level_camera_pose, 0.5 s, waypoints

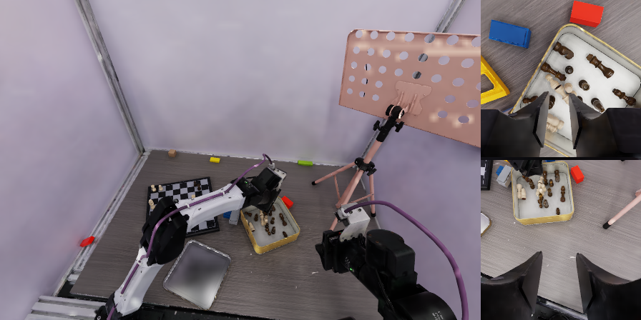R 241 561 251, -22 52 82, 97 0 25, 45. L 117 724 484, 39 75 53, 80 0 -60, 26. Camera 828, 2 71 71, 100 -3 0
R560640313478552582597500525045 L529681371539575553580500440026

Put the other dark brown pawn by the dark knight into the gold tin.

L474679364509581559599499487027
